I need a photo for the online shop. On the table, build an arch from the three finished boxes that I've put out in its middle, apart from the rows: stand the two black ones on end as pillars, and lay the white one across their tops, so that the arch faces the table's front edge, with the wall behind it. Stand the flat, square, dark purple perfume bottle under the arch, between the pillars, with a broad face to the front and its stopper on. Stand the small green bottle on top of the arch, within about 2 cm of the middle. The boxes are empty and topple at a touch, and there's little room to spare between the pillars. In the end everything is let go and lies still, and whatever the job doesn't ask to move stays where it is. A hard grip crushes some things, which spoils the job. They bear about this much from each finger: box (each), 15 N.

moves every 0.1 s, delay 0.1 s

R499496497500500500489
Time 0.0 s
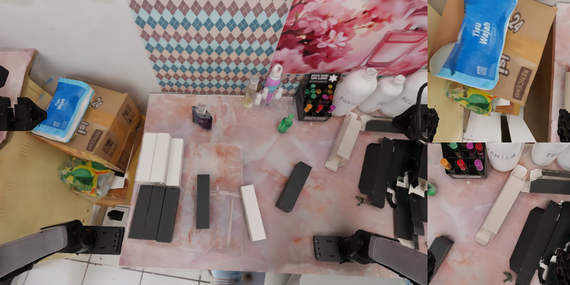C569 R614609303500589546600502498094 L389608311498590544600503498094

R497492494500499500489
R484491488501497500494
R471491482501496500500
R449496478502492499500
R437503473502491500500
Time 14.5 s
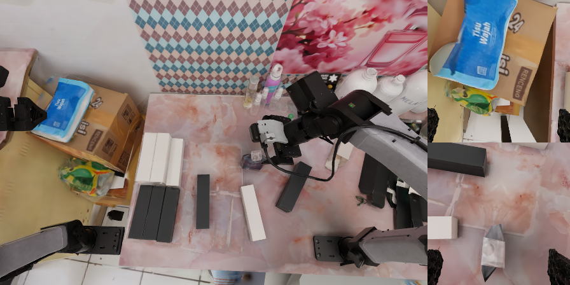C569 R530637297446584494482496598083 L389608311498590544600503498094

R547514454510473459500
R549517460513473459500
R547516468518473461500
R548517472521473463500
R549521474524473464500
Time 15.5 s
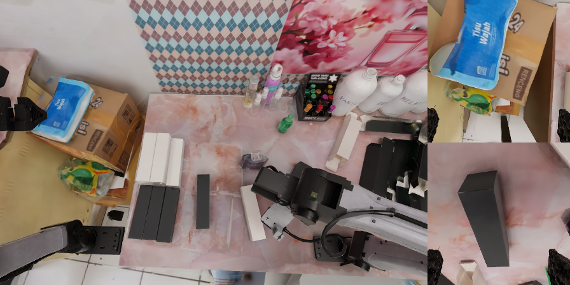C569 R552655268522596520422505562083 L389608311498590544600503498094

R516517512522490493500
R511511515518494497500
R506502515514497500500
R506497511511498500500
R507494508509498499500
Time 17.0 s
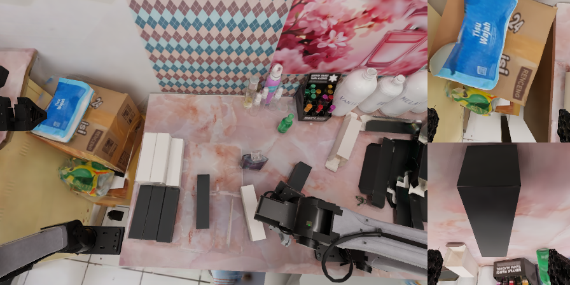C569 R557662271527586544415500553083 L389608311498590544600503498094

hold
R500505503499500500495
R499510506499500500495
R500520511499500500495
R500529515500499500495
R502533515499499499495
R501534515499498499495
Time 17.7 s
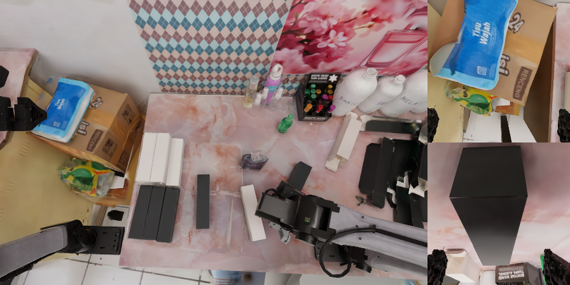C569 R559667272527586543416499554075 L389608311498590544600503498094

R500527513500498500495
R500523511500497500495
R500517507500497500495
R501513506500498499495
R500509505499498499495
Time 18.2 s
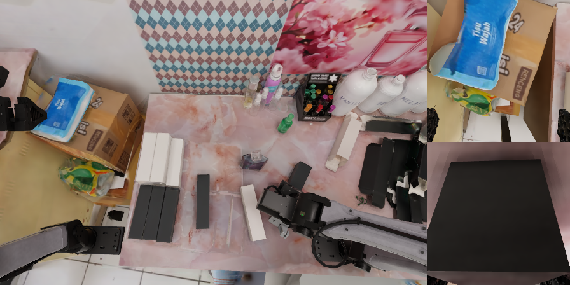C569 R561675275527586544415499553067 L389608311498590544600503498094

R500507505499499499495
R500506504499499498495
R500506503499499498495
R501505503499499498495
R501505503499499498495
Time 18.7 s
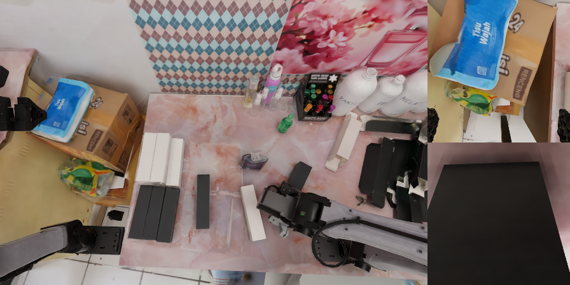C569 R561676275526586544415498553058 L389608311498590544600503498094

R501505502499499498495
R501503501499499498495
R500502501499499499495
R500500501500500500495
R500500500500500500495
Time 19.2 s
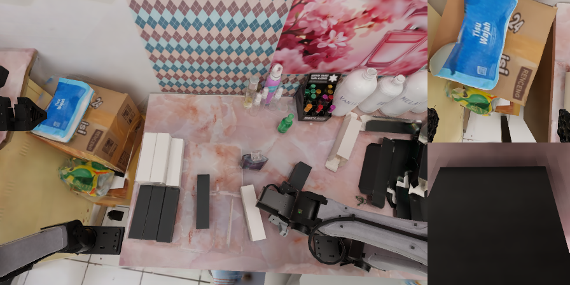C569 R561678276527586543415500552050 L389608311498590544600503498094

R500500500500500500495
R500500500500500500495
R500500500500500500495
R500500500500500500495
hold
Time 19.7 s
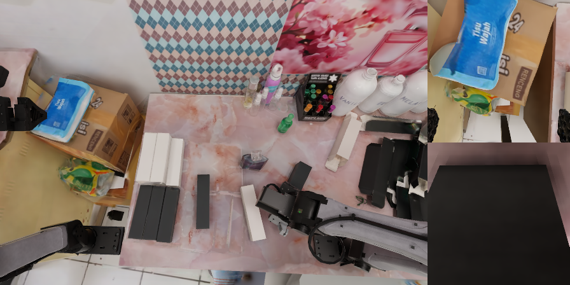C569 R561678276527586543415500552041 L389608311498590544600503498094

hold
hold
R500499500500500500506
R500499500500500500506
hold
hold
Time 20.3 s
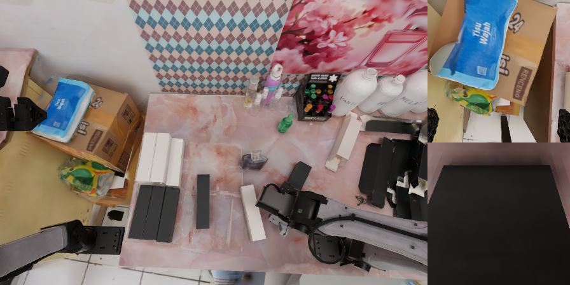C569 R561678276527586544415500552045 L389608311498590544600503498094

hold
hold
R500500500500500500495
R500500499500500500495
R500500500500500500495
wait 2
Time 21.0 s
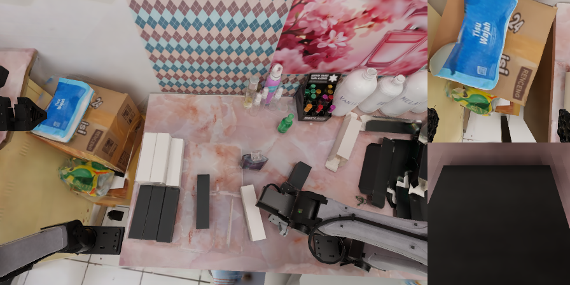C569 R561678276527586544415500552040 L389608311498590544600503498094

hold
R499494499
R499489498
R498480496498501501500
R497471495497503502500
R493462494492508508500
R493459491487512512500
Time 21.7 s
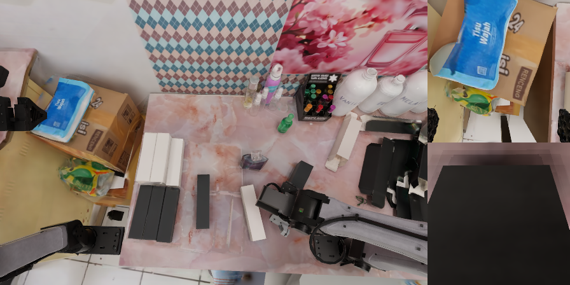C569 R561674276528586542415502552040 L389608311498590544600503498094

R496460488480517516500
R498462484475519519500
R497465482473520522500
R495467481473520524500
R491468482474519527500
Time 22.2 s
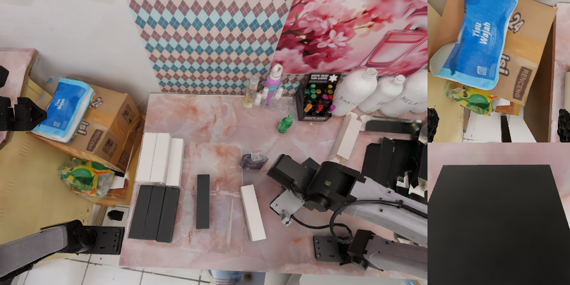C569 R560660278516597520429497570040 L389608311498590544600503498094

R488468484475519529500
R485468489477518532500
R482468494479518534500
R479471500482517536500
R476472505484516538500
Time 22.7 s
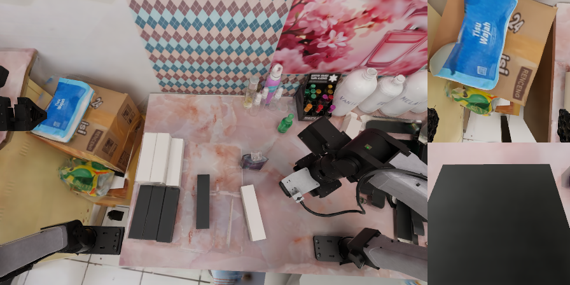C569 R560652280485599493456499590040 L389608311498590544600503498094

R475476511487515540500
R473478516490515541500
R471484522494515542500
R471490525495515542500
R472495528497515542500
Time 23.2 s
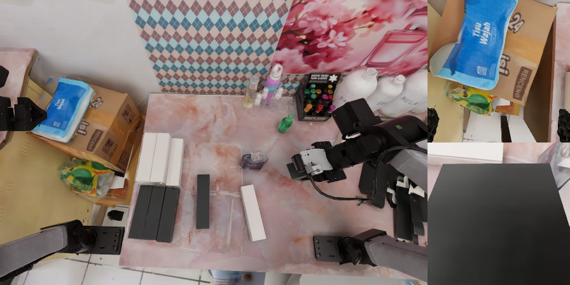C569 R558649286446584491480498598040 L389608311498590544600503498094

R473496534499516542500
R474497533502514538500
R475498532504511534500
R477495525505507527500
R481493519505504521500
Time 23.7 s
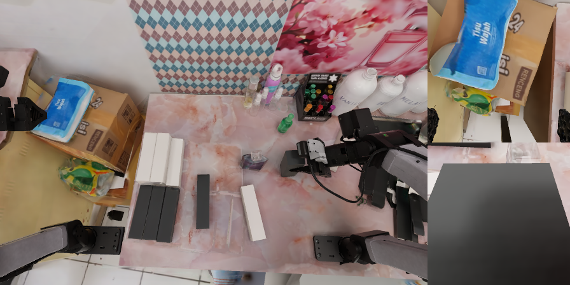C569 R555655294423564500498498600040 L389608311498590544600503498094

R485487514505502517500
R488486510504500513500
R490486506502499511500
R491487503500499510500
R492488501500499510500
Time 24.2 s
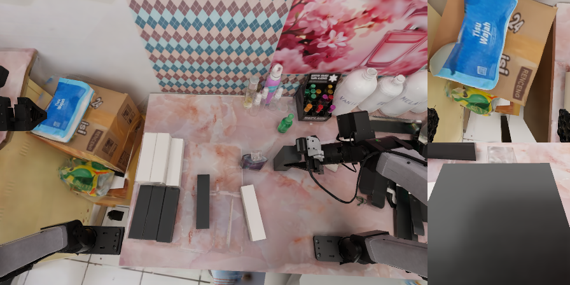C569 R552656297418557506502493600040 L389608311498590544600503498094

R492488501500499509500
R493490500500499508500
R495492499499499506500
R496495498499499505500
R498498498
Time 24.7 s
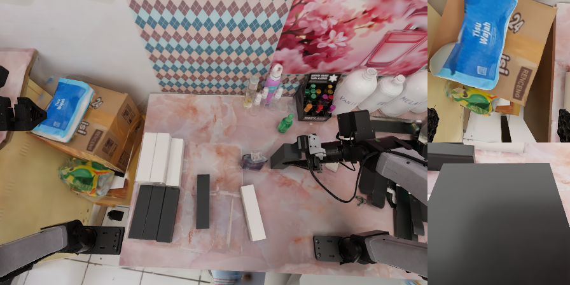C569 R550653298414551505502493600040 L389608311498590544600503498094

hold
hold
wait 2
R499503501499500499500
R498505501
R496507502498500498500
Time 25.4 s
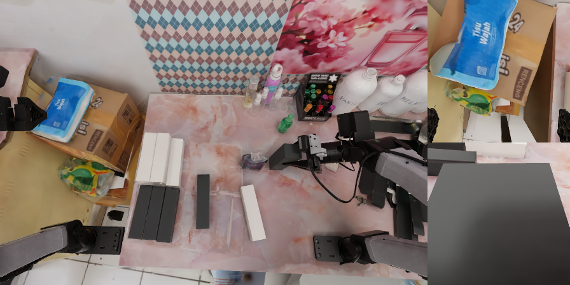C569 R550653298413550505502494600040 L389608311498590544600503498094

R495508502497500498500
R496506501
R495506501
R494505501500499498500
R494506500499499498500
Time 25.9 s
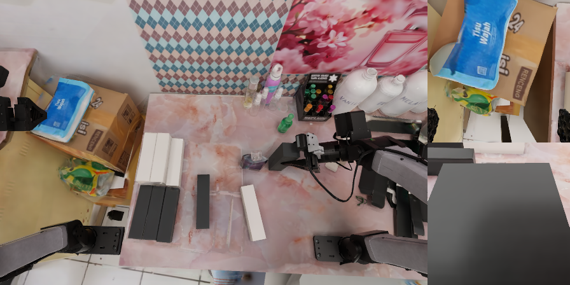C569 R550655299413550504503498600040 L389608311498590544600503498094

R495507500
R496506500
R497505499499499498500
R497504499
R497503498
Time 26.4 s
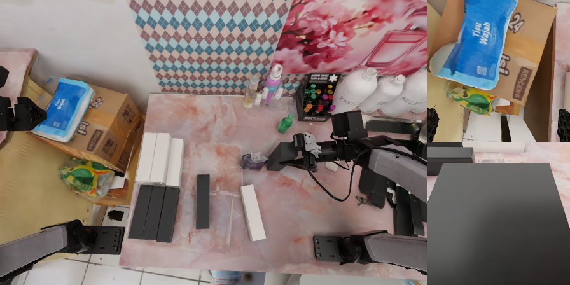C569 R549657299413550503503500600040 L389608311498590544600503498094

R497502498
R497502498
R498502499
hold
R501502501
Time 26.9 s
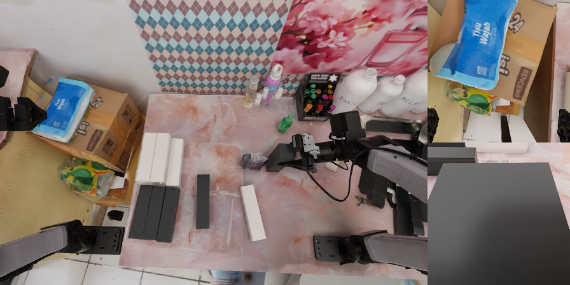C569 R548657298413550502502500600040 L389608311498590544600503498094

R501502501
R501502501
R501502501
R501501502
R500500500500500500500
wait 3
R500500500500500500540 L501495500500500500489
R500500500500500500540 L503491499500500500489
R500491499500500501526 L514491496500500500494
R499483499500499502506 L526494491
